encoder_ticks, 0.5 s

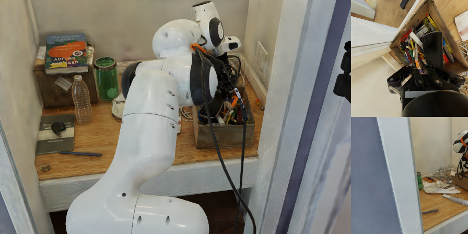R joints -10 57 -13 -56 -9 108 25, 707 -305 142, -16 -29 -94, 60 73 -33, 19. Camera -445 -40 961, 78 -5 -62, -7 -100 0
1932,2700,1895,1416,1940,3278,2335,19

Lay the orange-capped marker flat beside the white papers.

1919,2707,1912,1423,1939,3296,2307,19
